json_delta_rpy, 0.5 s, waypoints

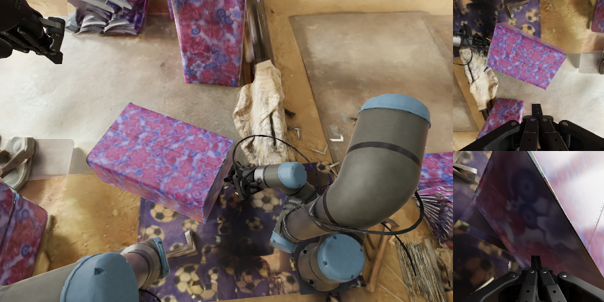R 316 -54 134, 31 63 -71, 77 27 58, 0. L 327 253 729, 30 -5 -95, 6 100 -3, 0. Camera -84 -31 1069, 49 -3 -87, -7 -100 -1

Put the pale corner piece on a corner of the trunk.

{"right": {"position": {"x": 1.0, "y": -1.5, "z": 2.0}, "rotation": {"roll": -0.1, "pitch": -0.1, "yaw": -0.1}}, "left": {"position": {"x": -7.7, "y": -2.8, "z": 5.0}, "rotation": {"roll": 0.3, "pitch": -0.6, "yaw": 0.1}}}
